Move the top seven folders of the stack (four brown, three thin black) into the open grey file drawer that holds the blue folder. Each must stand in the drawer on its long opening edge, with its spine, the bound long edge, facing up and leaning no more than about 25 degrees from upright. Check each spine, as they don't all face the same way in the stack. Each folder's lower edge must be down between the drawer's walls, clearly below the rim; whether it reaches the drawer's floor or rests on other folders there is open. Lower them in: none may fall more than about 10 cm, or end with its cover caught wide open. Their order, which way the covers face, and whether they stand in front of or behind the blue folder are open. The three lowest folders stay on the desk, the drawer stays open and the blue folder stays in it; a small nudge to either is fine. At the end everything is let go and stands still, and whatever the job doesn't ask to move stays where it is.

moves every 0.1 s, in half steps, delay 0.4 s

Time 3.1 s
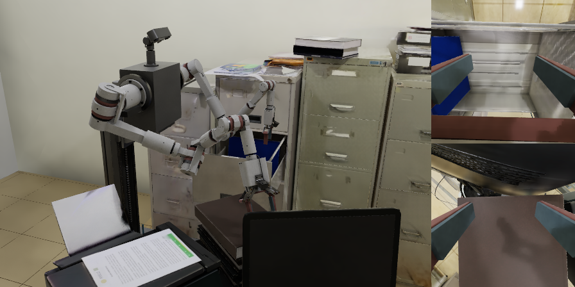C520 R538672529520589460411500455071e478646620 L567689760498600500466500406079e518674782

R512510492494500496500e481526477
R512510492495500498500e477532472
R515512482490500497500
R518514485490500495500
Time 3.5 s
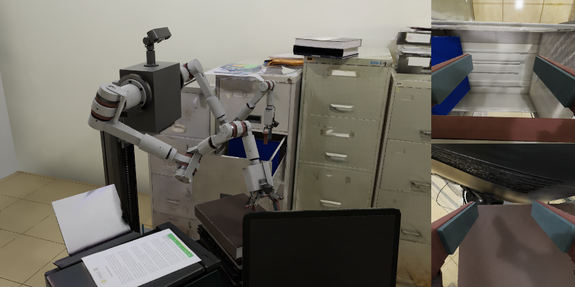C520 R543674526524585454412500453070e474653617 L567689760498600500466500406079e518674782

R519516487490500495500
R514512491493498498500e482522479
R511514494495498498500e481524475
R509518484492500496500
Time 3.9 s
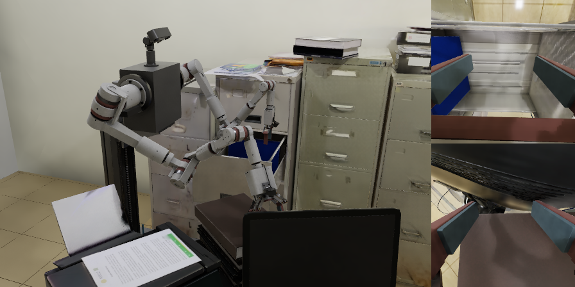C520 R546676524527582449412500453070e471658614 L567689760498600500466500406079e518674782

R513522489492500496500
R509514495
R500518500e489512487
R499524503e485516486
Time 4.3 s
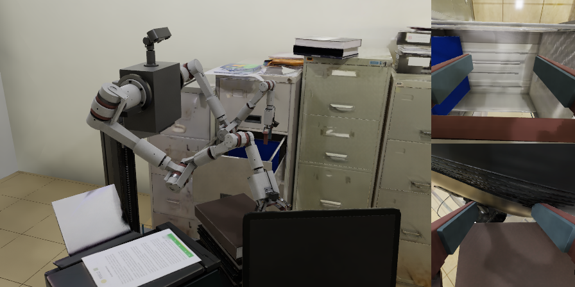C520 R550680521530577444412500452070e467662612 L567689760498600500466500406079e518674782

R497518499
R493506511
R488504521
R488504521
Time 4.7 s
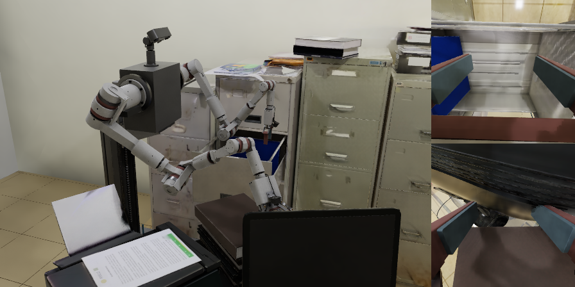C520 R551684521531577443412500452070e465665611 L567689760498600500466500406079e518674782

R488504521
R488504526e485516501
R487502528e482518498
R488504519
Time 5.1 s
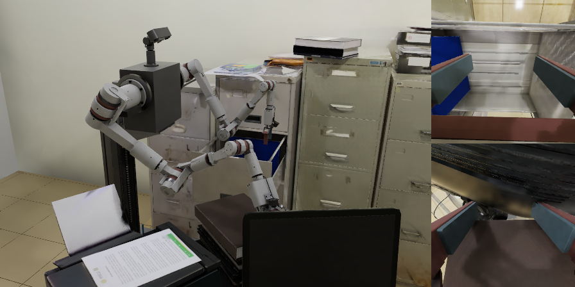C520 R549683523531576442412500453070e463667612 L567689760498600500466500406079e518674782

R490502519
R488502526
R488504526
R490506520e487512494
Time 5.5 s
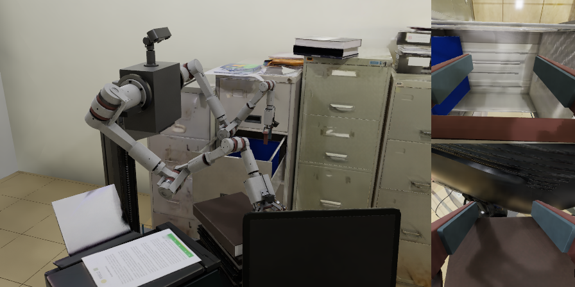C520 R547682527531575441412500452070e460670613 L567689760498600500466500406079e518674782

R490504520e486512490
R487504522
R484506527
R490504520
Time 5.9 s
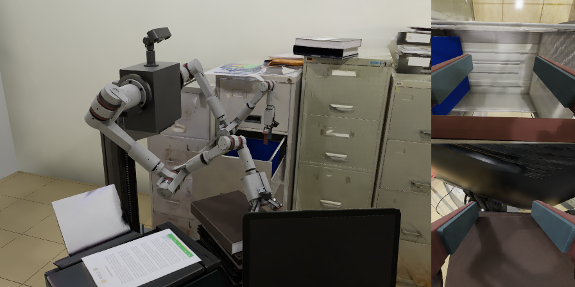C520 R545682531532575441412499452070e458672616 L567689760498600500466500406079e518674782

R491504518e489508493
R490504520e488510489
R491480512
R498454505
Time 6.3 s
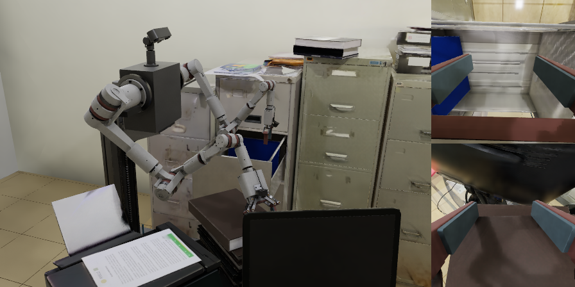C520 R542682536532574441412499452070e455674616 L567689760498600500466500406079e518674782

R500442500
R502438499
R504462499
R504488499e504496486
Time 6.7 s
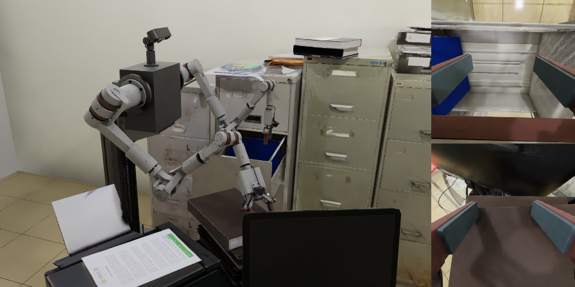C520 R540681540530577443412499452070e456674615 L567689760498600500466500406079e518674782

R500500500e498502488
hold
hold
hold
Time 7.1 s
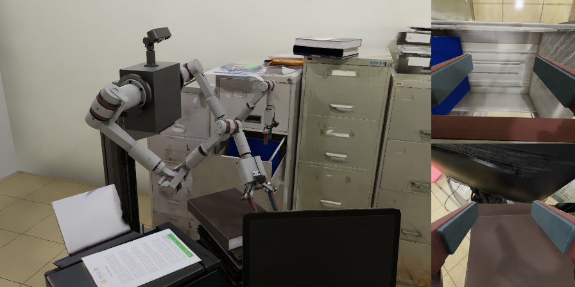C520 R541671540531576443412500452070e460670613 L567689760498600500466500406079e518674782

R496494495503500501500e510490505
R483478483508502504500e531468523
R469470477515504507500e553442543
R461480493522502509500e564424560
R460500512527496511500e558420562
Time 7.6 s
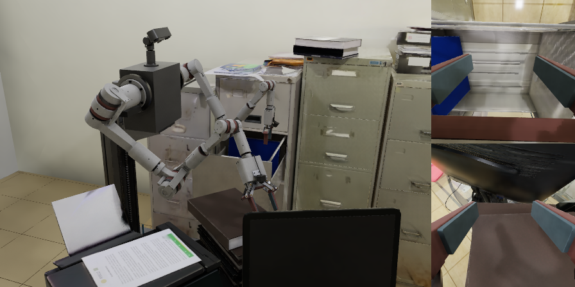C520 R539671538529577444412499453070e463666615 L567689760498600500466500406079e518674782

R467516527526492514500e544430552
R482516528520494508500e527452535
R496506514509498501500e510480516
hold
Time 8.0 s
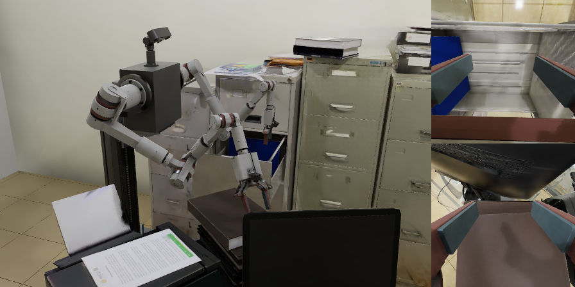C520 R531668536523586455412498452070e471657622 L567689760498600500466500406079e518674782

hold
hold
hold
R514520474e500502483
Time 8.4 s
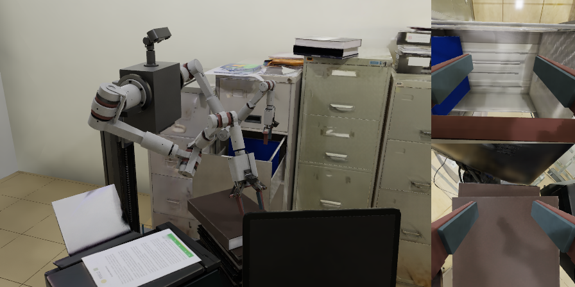C520 R529671540521591463413500450070e476650627 L567689760498600500466500406079e518674782

R540558428e502506451
R542566426e500506445
R515534465e499504473
R501506491
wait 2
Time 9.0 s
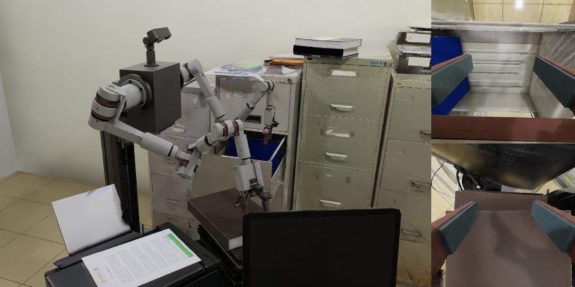C520 R535680529521591463413500450070e476650623 L567689760498600500466500406079e518674782

hold
R501512497e496506501
R503536497e489516504
R501540497e487518505
R498524501e492512503
R498506501
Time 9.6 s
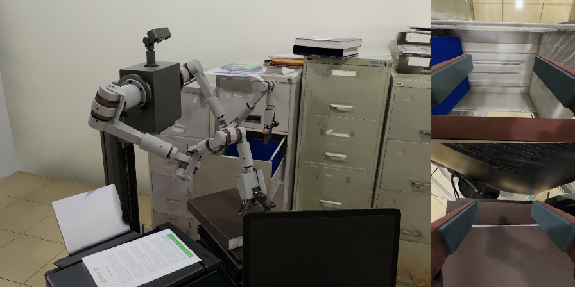C520 R536681528521591464413500450070e475651619 L567689760498600500466500406079e518674782

hold
hold
hold
R491500518e495508517
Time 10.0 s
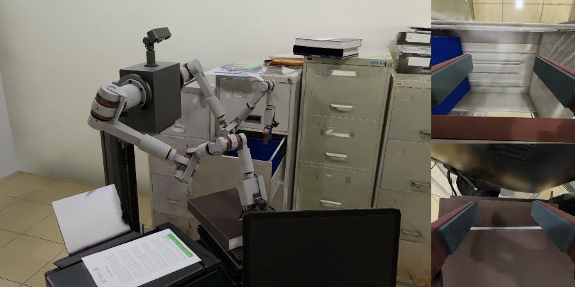C520 R536686528521591464413500450070e474653621 L567689760498600500466500406079e518674782

R472500548e484518546
R470500553e482520551
R487502528e490510527
R497502510
R499502503
hold
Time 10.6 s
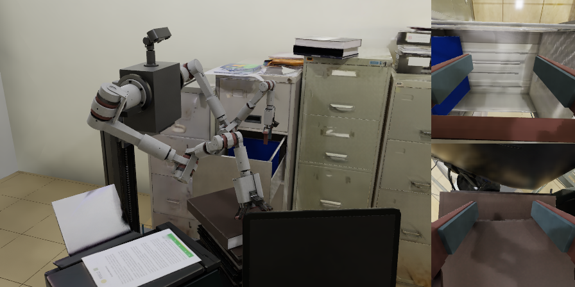C520 R532685534521590463413500451070e472655624 L567689760498600500466500406079e518674782

hold
R502472499e509488495
R502420499e527462486
R500408500e531456485
R504448499e514478493
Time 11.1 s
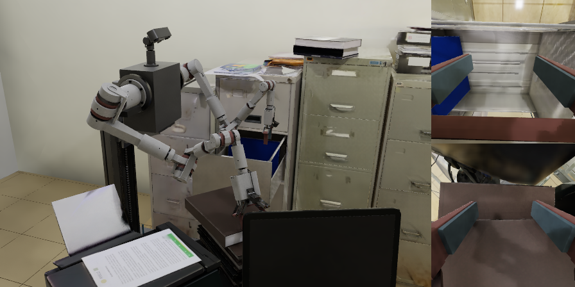C520 R531685535521590462413500450070e473654627 L567689760498600500466500406079e518674782

R502488499
hold
hold
hold
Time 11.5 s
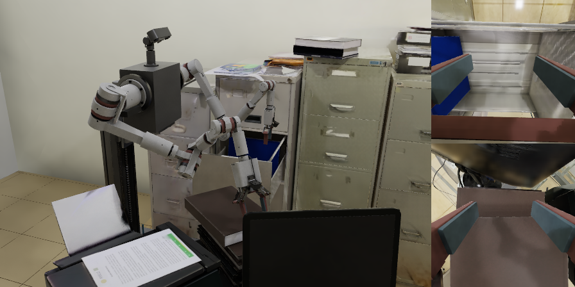C520 R532672536521591463414500450070e476650625 L567689760498600500466500406079e518674782

R498500501498500501500e498504501
R494498502493500505500e493510505
R490498501488498508500e487520507
R484496503482498510500e480530509
R482494509477498512500e473540514
R482494515471498514500e466548516
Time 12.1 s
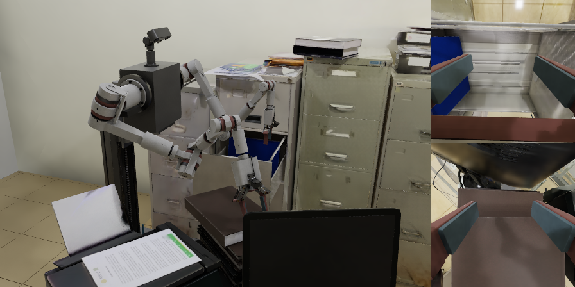C520 R531672536519590461414497450070e474652626 L567689760498600500466500406079e518674782

R481492524469496515500e459552517
R482490534466494516500e452556519
R488488545464492517500e448556521
R491488558461488516500e442558521
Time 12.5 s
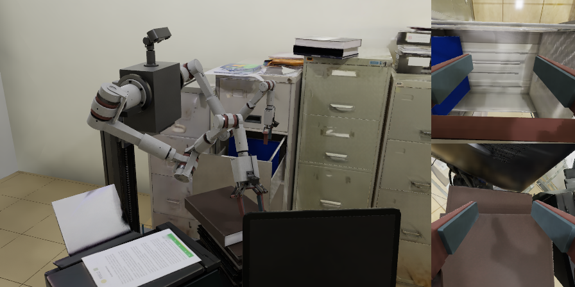C520 R528671538512584448415482450070e470658628 L567689760498600500466500406079e518674782

R494488572460486514500e433560522
R495492589460482512500e428558524
R498494603460480512500e424556525
R497500618461478510500e421550524
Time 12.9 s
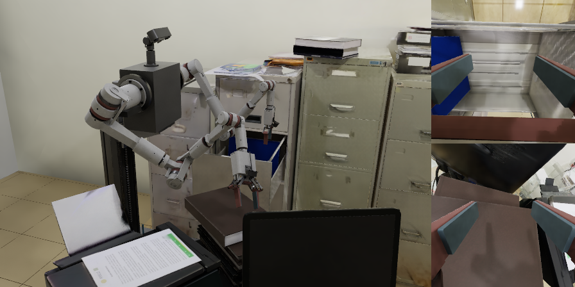C520 R525668547507568427422459454070e459670632 L567689760498600500466500406079e518674782

R497502624466474506500e421546522
R493506634468472505500e419542522
R487510636472472504500e423534521
R482512640475472502500e422530519
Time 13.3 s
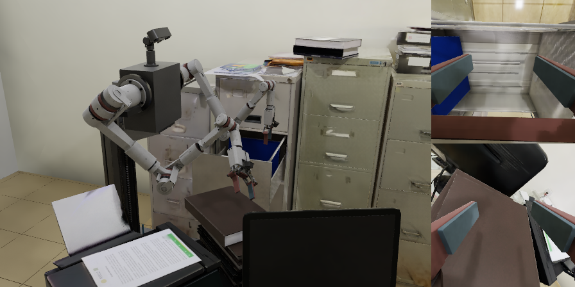C520 R524666571516542411433438459070e441682638 L567689760498600500466500406079e518674782

R479514633481472500500e429524517
R475512628483472500500e431520516
R472512614487476498500e441514513
R472512601489478500500e449512512
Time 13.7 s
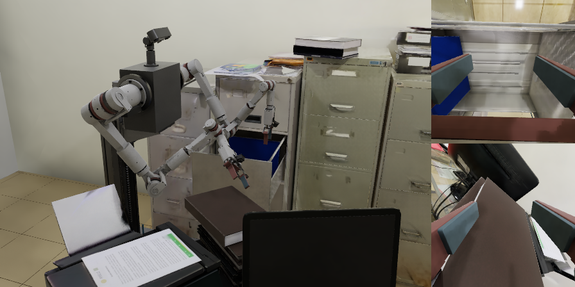C520 R522667596531525408442429461070e427689641 L567689760498600500466500406079e518674782

R474508583491482499500e458508508
R480506558496488499500e470504506
R489502534497492499500e484502503
R496500514e494500502
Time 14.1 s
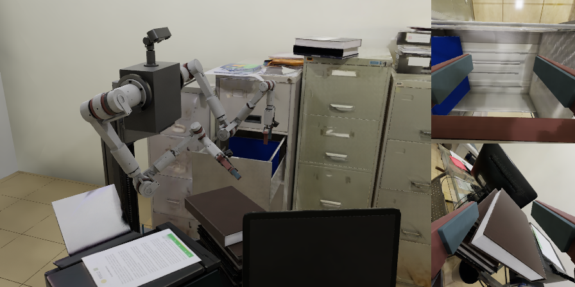C520 R516670623549515414449425458070e414692644 L567689760498600500466500406079e518674782

R499502503
hold
hold
hold
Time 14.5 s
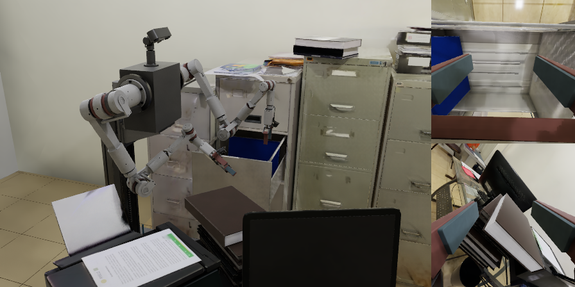C520 R514670629553513416451424457070e409693645 L567689760498600500466500406079e518674782

hold
R492508488496502506500e482502504
R468530458482502521500e436508504
R438556427466502542500e382510504
R414572412454502555500e348502503
R402574414449500560500e340488504
R412564432456498556500e361480503
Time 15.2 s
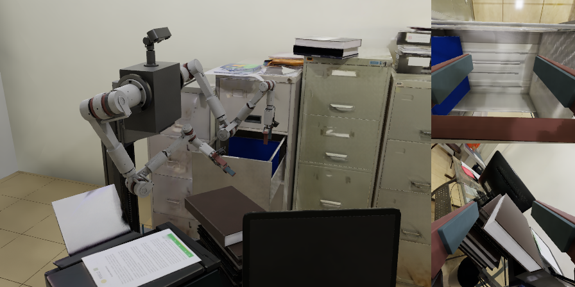C520 R512672626553510416456419462070e401693645 L567689760498600500466500406079e518674782

R438542458472498535500e411482502
R473518484490500514500e465490502
R495504498
hold
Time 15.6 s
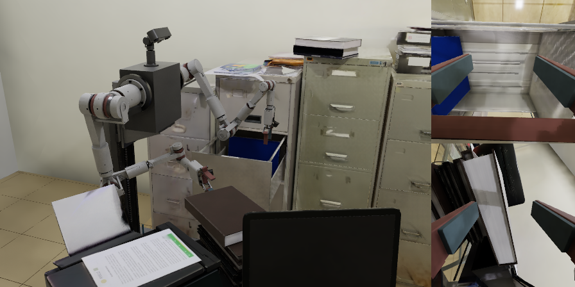C520 R493685608550501414494400495070e376693646 L567689760498600500466500406079e518674782

hold
hold
R516502473e511506488
R548502419e532516463
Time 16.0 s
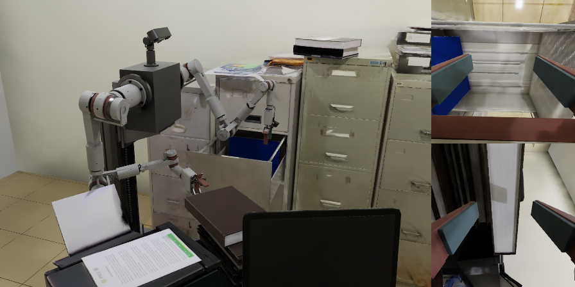C520 R490688606550500414501400500070e369692644 L567689760498600500466500406079e518674782

R551498405e538518457
R521494452e518508479
R504498488
hold
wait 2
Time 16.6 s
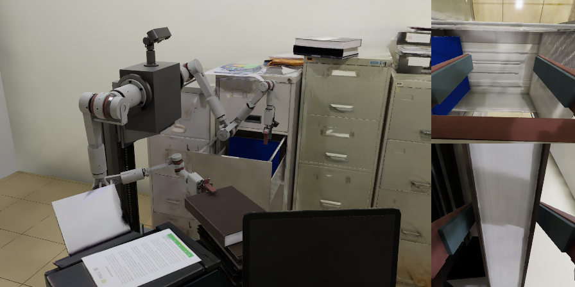C520 R498687592550500413501400501070e373694640 L567689760498600500466500406079e518674782

R500500500500500500460
R500500500500500500460
R500500500500500500460
R500500500500500500460
R500500500500500500460
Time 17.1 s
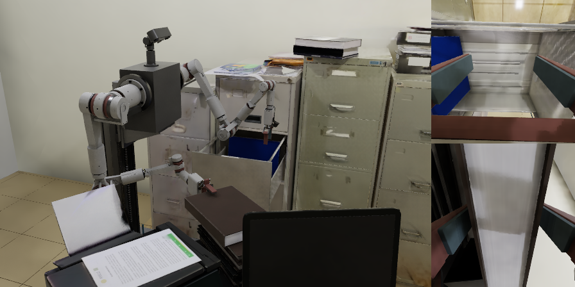C520 R498687592550500413501400501060e374694639 L567689760498600500466500406079e518674782

R500500500500500500460
hold
hold
hold
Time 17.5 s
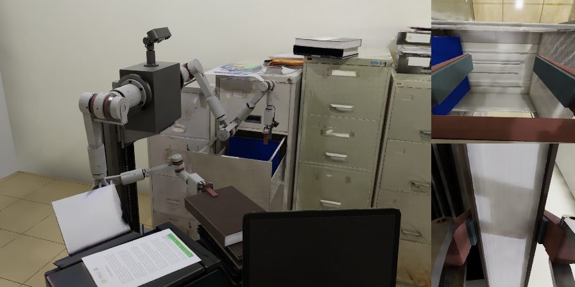C520 R498688592550500413500400500046e374694640 L567689760498600500466500406079e518674782

hold
R503470501497500499490e503500503
R502418499495500498490e506498511
R497408499495500498490e507498513
R497446499496500495490e504500505
R499484498497500497460
R500496500499500498460
R500494500499500498460
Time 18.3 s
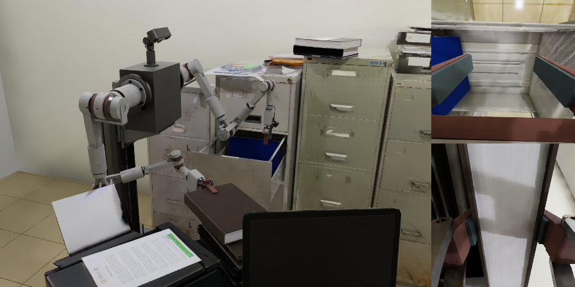C520 R497678592550500413501400501048e374694641 L567689760498600500466500406079e518674782

R499492498
R499492498
R500494500
hold
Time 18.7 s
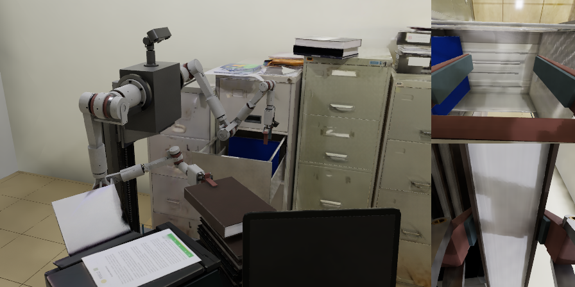C520 R497677592550500413501400500048e374693641 L567689760498600500466500406079e518674782

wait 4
R507490502495500498490e510504492
R521464505483500489490e532512470
R538428510469500477490e561520440
R546388516451500464490e588522414
R544348529434498451490e610516391
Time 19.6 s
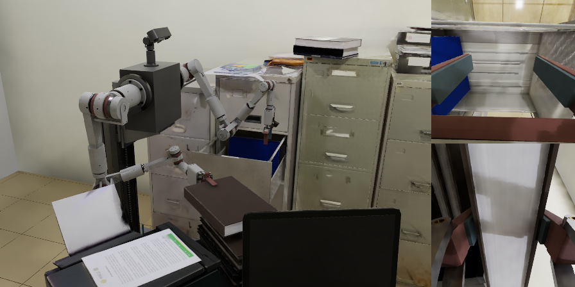C520 R498675592550496413498400503048e378695637 L567689760498600500466500406079e518674782

R526308548415498439490e622504378
R505274575396496422490e639488359
R499298570407496429490e622488378
R494274602386488413490e653470346
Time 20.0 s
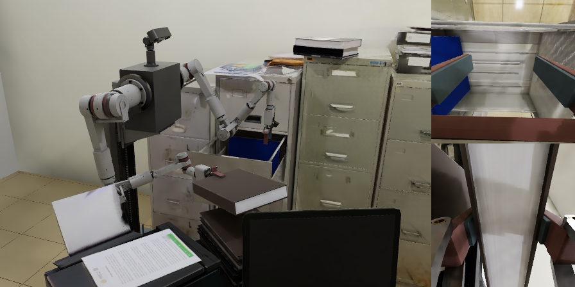C520 R509664595549469418479405523048e390698626 L567689760498600500466500406079e518674782

R488300598398488422490e633472366
R478294623381482411490e653454344
R469308639373476405490e658438336
R465342640377472412490e646430344
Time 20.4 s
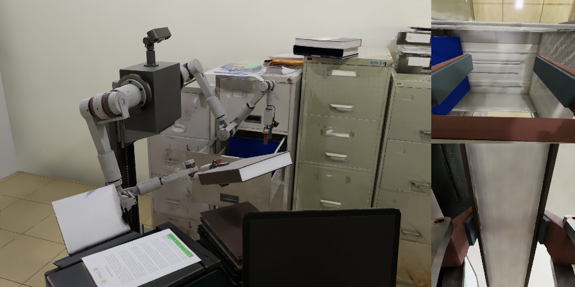C520 R512650597542445428464417542048e403697613 L567689760498600500466500406079e518674782

R469394615401478436490e614438379
R487460553455492474490e547468447
R502502499497498499460
R508504487503504503460
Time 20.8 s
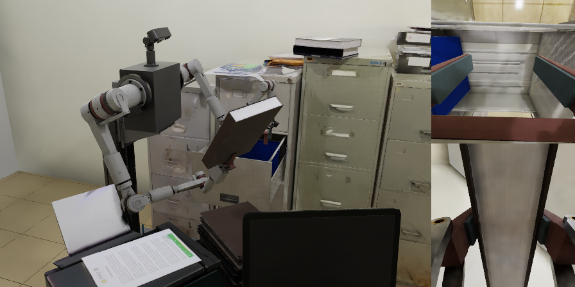C520 R510627610517406469434466567048e416693599 L567689760498600500466500406079e518674782

R500496494501502497460
R501500496502500499460
R502502493503500501460
R501500496
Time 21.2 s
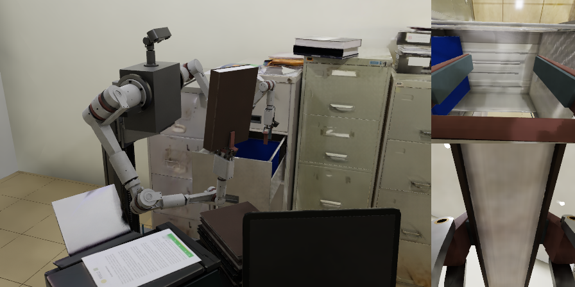C520 R508622619507401492429489569047e426688588 L567689760498600500466500406079e518674782

R502502495
R502502495
hold
hold
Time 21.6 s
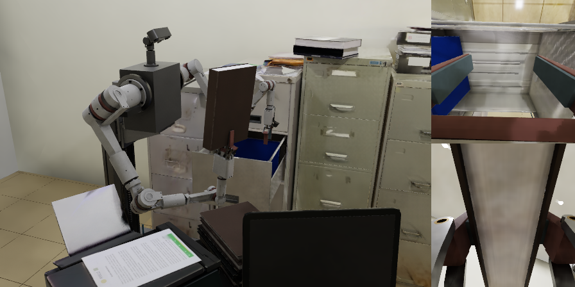C520 R508621619507401492428489569047e426688588 L567689760498600500466500406079e518674782

hold
R499500498501482497490
R499500498503462497490
R500500500502440495490e497502503
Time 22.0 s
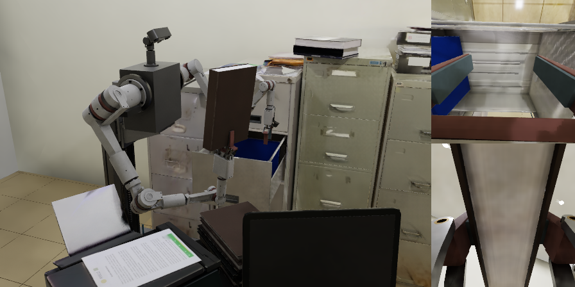C520 R508622618507401491426489567047e426687587 L567689760498600500466500406079e518674782

R501500502504420492490e498502505
R500500500506418492490
R500500500504420492490
R501500502504418492490e503496490
R501500502504416492490e498500501
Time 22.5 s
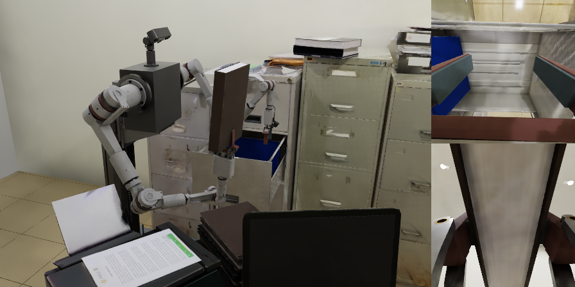C520 R508622618507401491403491522047e427687586 L567689760498600500466500406079e518674782

R499500498506418494490
R500500500504418494490
R501500502504418492490
R501500502503416490490e503500501
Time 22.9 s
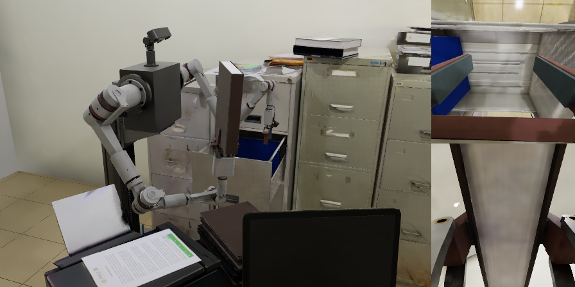C520 R509622618507401491409497458046e429684583 L567689760498600500466500406079e518674782

R500498500504418492490e496506508
R502500499506420494490
R502500499504436494490
R501500502501454496490e496504506
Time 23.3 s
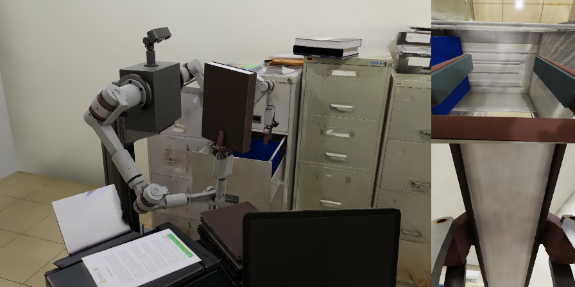C520 R508621618507401492448503415046e431682580 L567689760498600500466500406079e518674782

R500500500501478497490e491510510
hold
hold
hold
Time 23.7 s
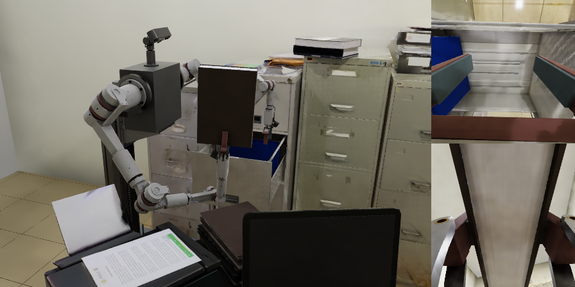C520 R508621618506401491496508400046e432682580 L567689760498600500466500406079e518674782

hold
R501498504512492504490e495510517
R507492508543474514490e480532564
R513496512578452521490e462552620
